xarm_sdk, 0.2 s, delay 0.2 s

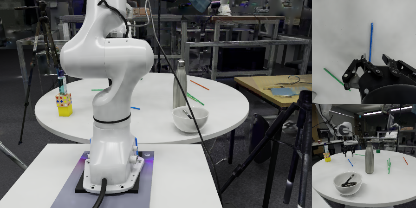R 571 59 70, -2 0 -100, -87 49 1, 66. Camera -728 -139 478, 94 1 -34, 1 -100 0
arm.set_servo_cartesian([571.2, 59.1, 70.2, 179.3, -0.7, -119.2])
arm.set_gripper_position(637)

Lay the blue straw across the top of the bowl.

arm.set_servo_cartesian([573.8, 58.6, 12.2, 179.8, -0.3, -119.2])
